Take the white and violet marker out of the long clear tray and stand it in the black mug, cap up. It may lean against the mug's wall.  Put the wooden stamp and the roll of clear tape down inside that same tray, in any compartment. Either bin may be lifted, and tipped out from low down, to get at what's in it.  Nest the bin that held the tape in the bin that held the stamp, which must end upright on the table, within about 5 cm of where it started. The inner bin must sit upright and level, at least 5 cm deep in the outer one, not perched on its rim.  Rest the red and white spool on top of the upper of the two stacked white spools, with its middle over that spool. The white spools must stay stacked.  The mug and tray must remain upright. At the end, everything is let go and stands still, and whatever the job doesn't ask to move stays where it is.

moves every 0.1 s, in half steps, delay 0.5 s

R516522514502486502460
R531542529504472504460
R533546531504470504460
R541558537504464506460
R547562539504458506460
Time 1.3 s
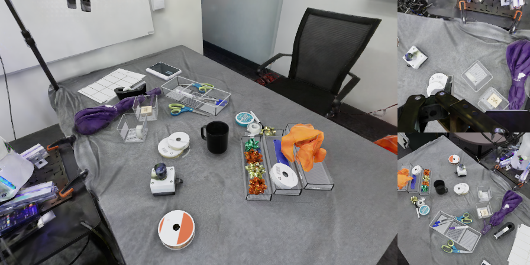C543 R418533410483596476428505569088e336470356

R541552533504464504469
R545554533504462504478
R551556535504458504487
R545544529504462502500
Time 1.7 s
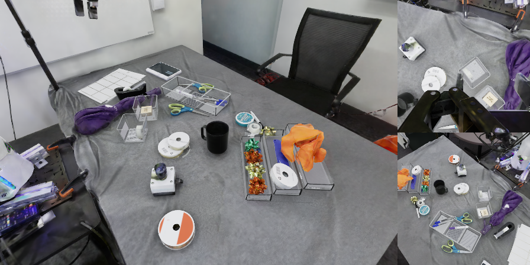C543 R421539414484596476420501560058e339470358

R549548533504460504500
R553552537504456504500
R549542531502464502500
R553546535502462504500
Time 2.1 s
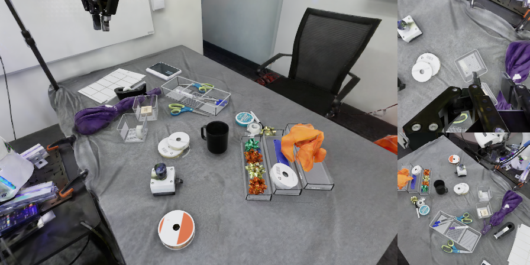C543 R427548420485596476411497545027e344470362

R557550541504458504500
R553540537504462504500
R555546539504460504500
R559550542504456504500
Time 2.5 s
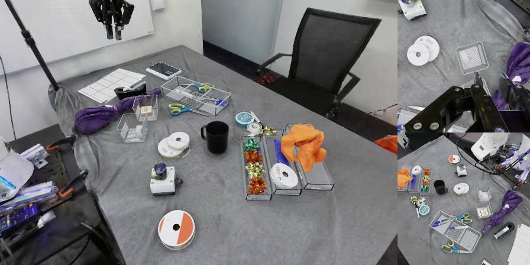C543 R432556425487596475404494527027e350471367

R553540537504464502500
R555546539504462502500
R559550544504458504500
R553540537504462502500
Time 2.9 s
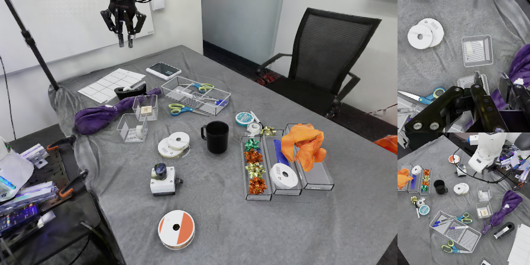C543 R437564430488596475401491510027e356473372

R555546541504460504500
R559552546504456504500
R553542541502462502500
R555548545504460502500
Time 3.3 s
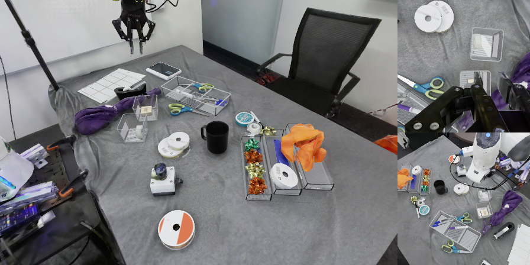C543 R443572435491597476401488491027e361475377

R559552548504458504500
R553542541504462502500
R557548543504460504500
R561552546504458504500
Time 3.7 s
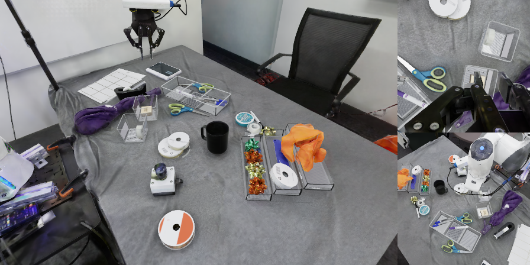C543 R449580441492597477405486472027e367479382

R555544539504464504500
R559550544506462504500
R563554546506458504500
R557544539506462504500
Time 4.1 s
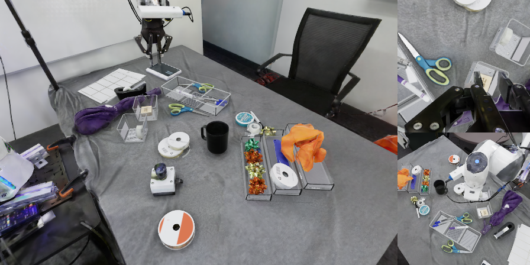C543 R455588446494597477412484455027e373483387

R559550544506460504500
R563554548506458504500
R555544543506464502500
R559550546506462504500
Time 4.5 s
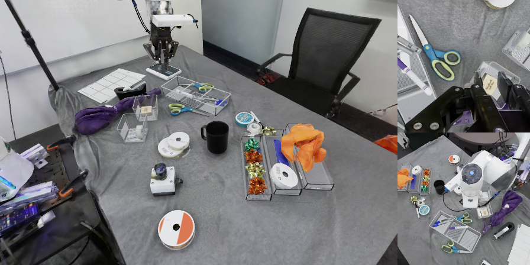C543 R460596452495598478422483439027e379489391

R561556550506458504500
R557546543506462504500
R561552546506460504500
R563556550508458504500
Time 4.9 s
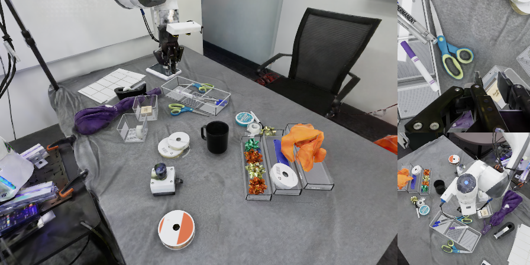C543 R466604457497598480435482426027e385496395

R557546543508464504500
R559550546508462504500
R559550546506462504500
R557546543506464504500
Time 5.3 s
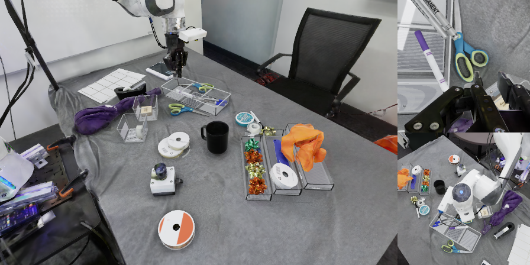C543 R472611463497598481450482415027e391504399

R543534533504474502500
R537528527504478504500
R533520523502480504500
R531516521502480504500
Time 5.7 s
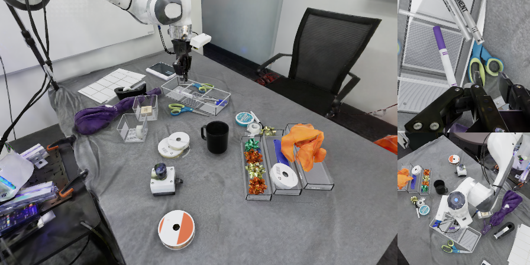C543 R478619468498599483467484407027e396513402

R530514517502482504500
R526514515502484502500
R524514513502486502500
R522512511502488502500
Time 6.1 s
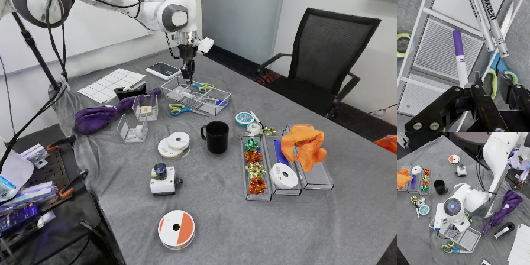C543 R482625473499599485479485403027e399521404

R520510511502488504500
R518508508502488504500
R516504506500490502500
R512500504500494502500
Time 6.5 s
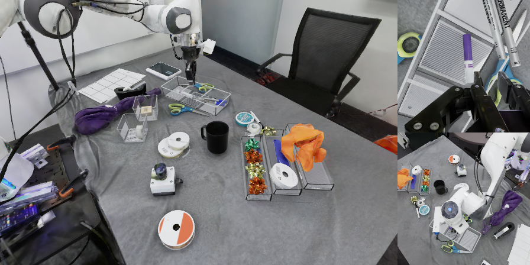C543 R485628475499599486486486402027e401527406

R510498502
R508496500
R508496500
R506496500
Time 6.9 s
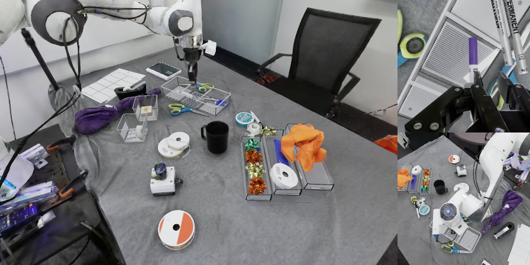C543 R486630476499599487490487401027e401531407

R506496500
R504498500
hold
hold
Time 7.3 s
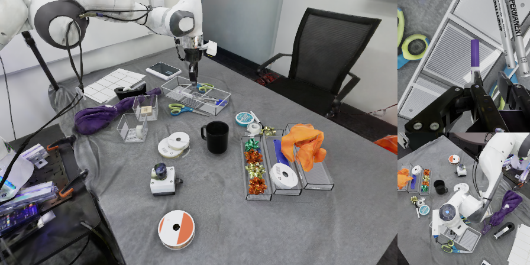C543 R487630476498599487490486401027e402533407

hold
hold
hold
hold
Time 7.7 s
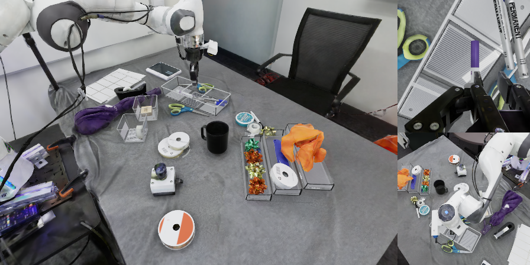C543 R488629476498599486492486401027e402534407

R500526500
R500552500
R500574502
R504588506
R510578510
R512564512
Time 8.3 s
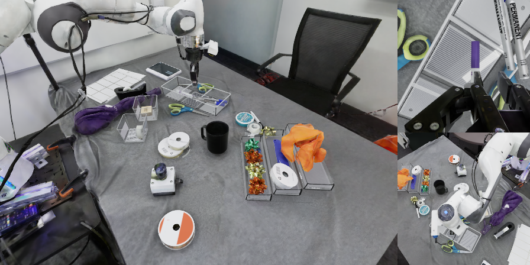C543 R487630477498599487492486401027e402536407

R512548514504500494500
R508544512
R506536510
R508522510
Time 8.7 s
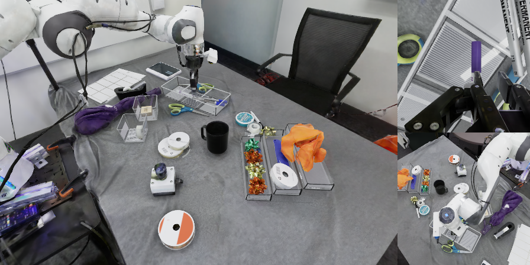C543 R486641475496599485492485401027e403540408

R510508510
R510500512
R508500512
R506502510
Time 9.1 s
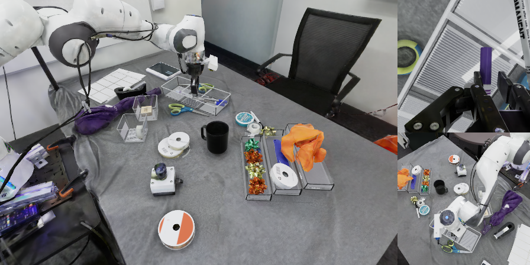C543 R487647475496599486492486401027e403545408

R504504508
R504504504
hold
hold
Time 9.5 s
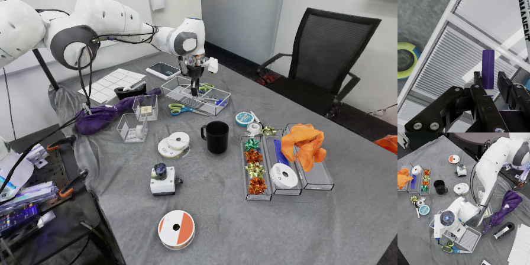C543 R487648476497599486492486401027e403547408

R502500498498500500474
R500498498500500500474
R498498500500500500477
R498498498500500500486
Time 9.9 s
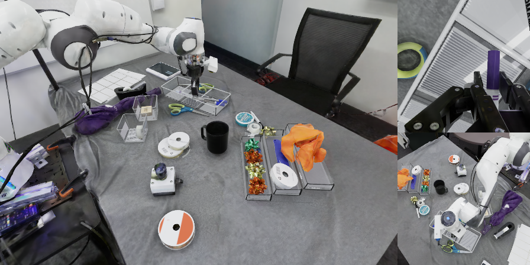C543 R487648477498599487492487401027e403547408

R498498498500500500486
R498498498500500500486
hold
hold
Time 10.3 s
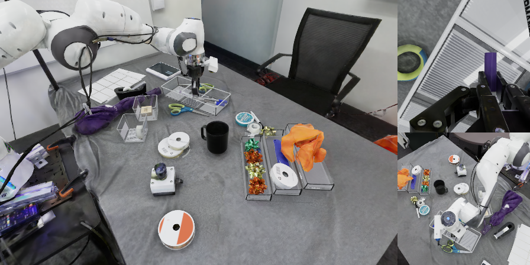C543 R488648477499599487492487401015e403547409

hold
R496498498
R488466498
R482432500
R474400499
R470380499
R462374497
R454376493498504506490
R456414489496504506490
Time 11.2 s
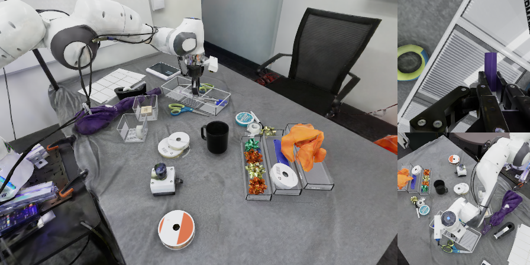C543 R488647478499599487493487401015e403544408

R464450487496506508490
R472482487498506506490
R476500489498506506490
R480504493500506506490
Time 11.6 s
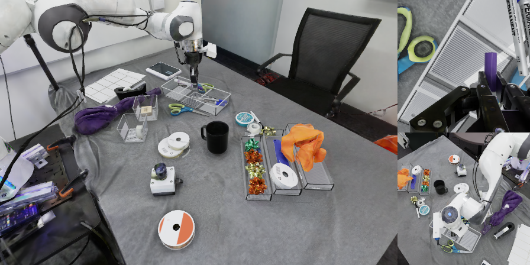C543 R487629479502599488494488401015e401533407

R486498496500504504490
R490494498
R494490500
R496492500
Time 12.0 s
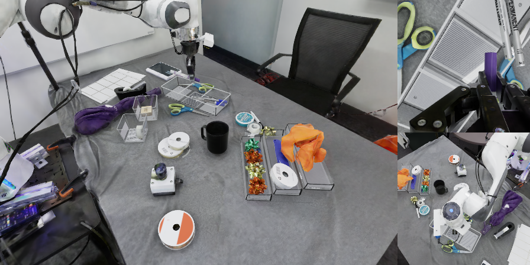C543 R484623478501599487494487401015e400526406

R496496500
hold
hold
hold
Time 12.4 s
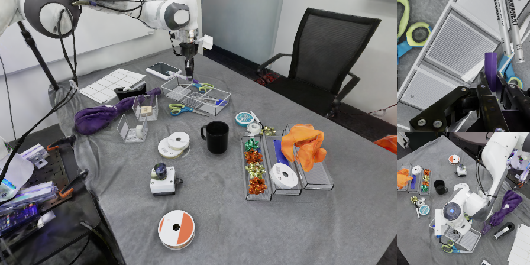C543 R483624478499599486493486401015e400526406

hold
hold
hold
R513492474496506490490
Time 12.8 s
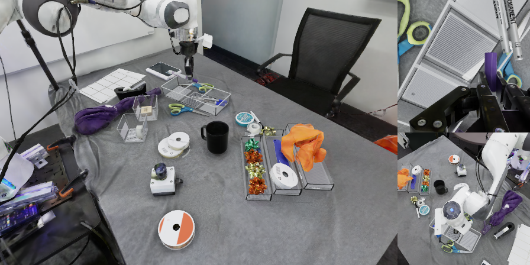C543 R482623477499599487492487401015e400525405

R523484447491510478490
R530480437489510472490
R534474421485510464490
R532468413483510460490
R526470421485508464490
R524470419485510462490
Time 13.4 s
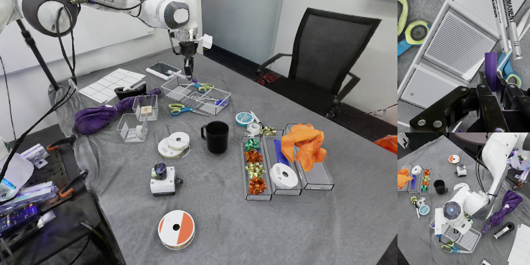C543 R483623476500599486489486402015e399522405

R526468417485510460490
R524470427485508464490
R524468425485508462490
R528466425485508460490
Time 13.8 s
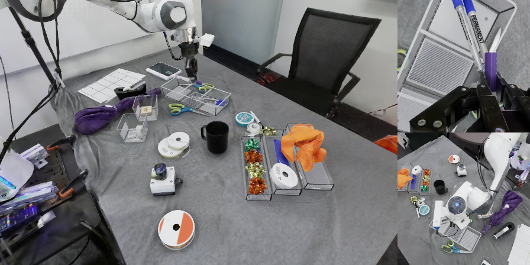C543 R489620464514596478480481404015e396514402

R526470435487506464490
R526468433487506462490
R530466431487508460490
R528468439489506464490
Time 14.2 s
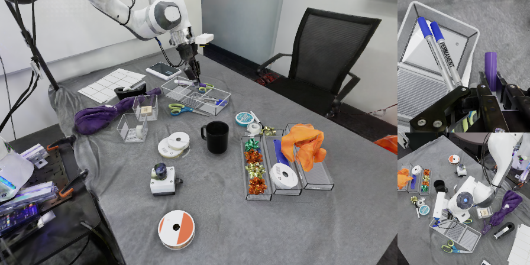C543 R493616452528591469470477407015e392507401

R528466439489506464490
R532464435487506462490
R529466445489504464490
R531466443487504464490
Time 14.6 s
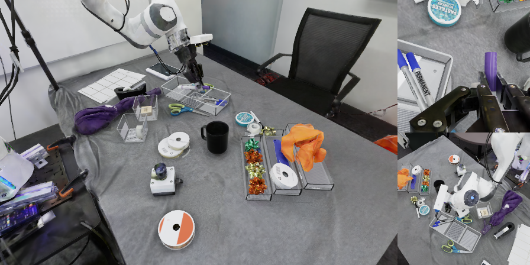C543 R497613439541582459459476412015e388502400

R534466441487504462490
R531466449489504464490
R531466445487504464490
R533462443485506462490
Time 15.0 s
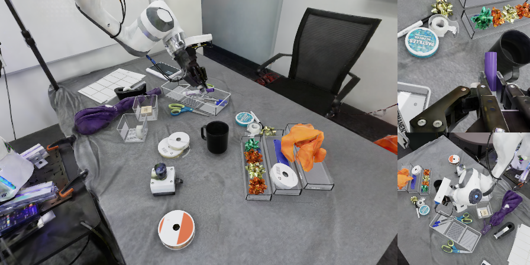C543 R501609427551570450450477417015e386500401

R531464449485506464490
R535464447483506462490
R539464445481506459490
R539468453483504464490
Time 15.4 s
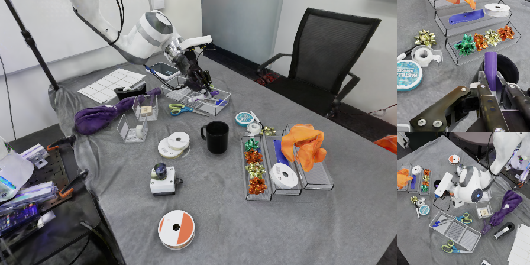C543 R505606416558558443442482421015e384499402

R541470451483506462490
R545466447481506459490
R543468457481504463490
R543492463481504463490
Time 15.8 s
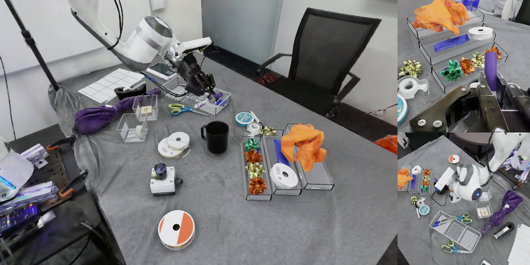C543 R508601404563544436434487426015e384500403

R543514467481504461490
R536544493483500470490
R532564517487494478490
R529566537488492486490
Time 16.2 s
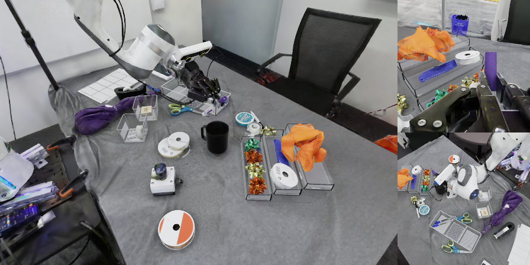C543 R512598392564529429427493432015e385503405

R529544541490490488490
R529534543492490490490
R527528541494492492490
R525526539496492492490
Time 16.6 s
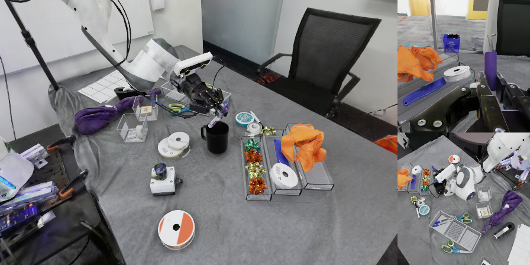C543 R512604383562518424423498437015e387510409

R523526537496494494490
R521524535496494494490
R521522533496494494490
R521520531498494494490
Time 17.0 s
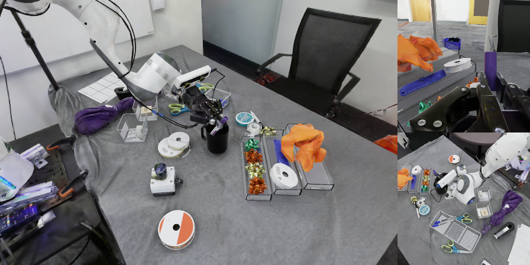C543 R512612385563515424423498436015e390517412

R521520529498496494490
R521520529498496496490
R521516529498496496490
R521512527498496496490
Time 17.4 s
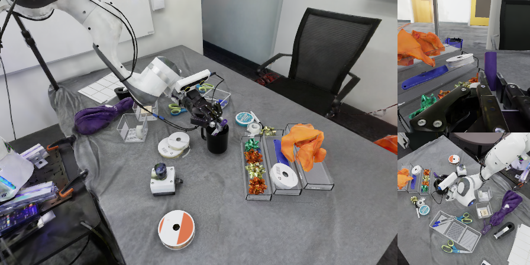C543 R512616386564514424424498435015e390520413

R519508525
R519506525
R519504525
R519504525
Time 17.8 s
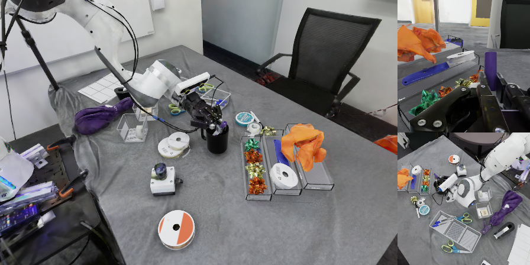C543 R512618387564514425424498435015e391522414

R517504520
R514504514
R508502506
R504500502
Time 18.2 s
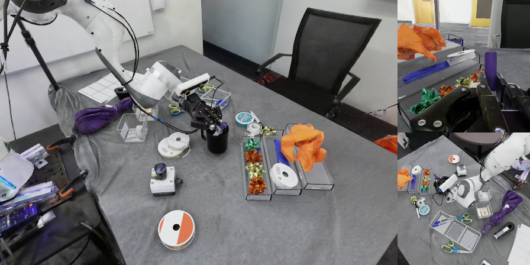C543 R513619387565513425424498435015e391523414

hold
hold
hold
hold
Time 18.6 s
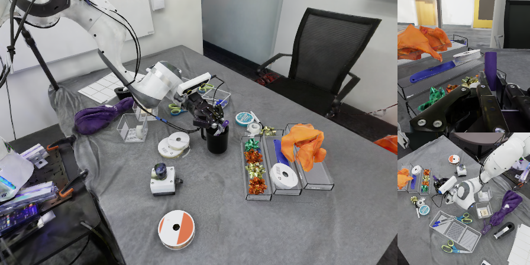C543 R515620390566512426425499434015e392525415

hold
hold
hold
hold
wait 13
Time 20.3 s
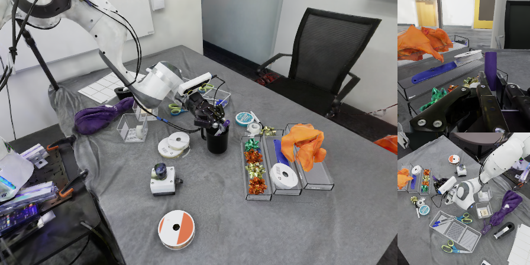C543 R515619390566512426425500434015e392526415

hold
R502500502500500500520
R502500500500500500520
R502500500500500500520
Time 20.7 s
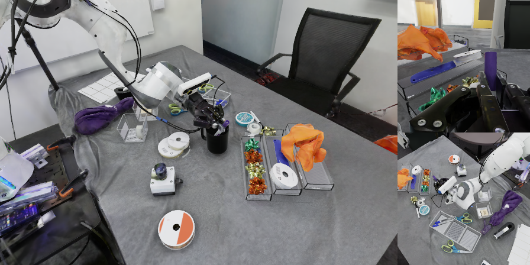C543 R515619390566512426425499434015e392525415

R502500500500500500511
hold
hold
hold
hold
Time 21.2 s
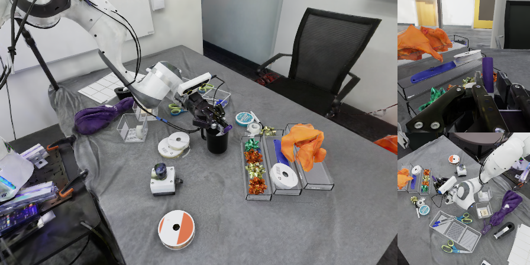C543 R515619390566512426425499434033e392525415

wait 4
R486482518
R471462535
R455426551
R441400556
R425412556504506504507
R411436550508512506507
R405462542512516506505
